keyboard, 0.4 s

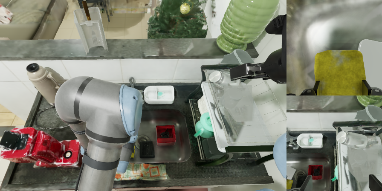R 301 354 299, 1 87 49, 100 -2 2, 88. L -95 1018 262, -14 99 2, 14 0 99, 64. Camera 901, 1 84 55, 100 -1 0

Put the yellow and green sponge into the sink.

R> x1 L> f1 x40
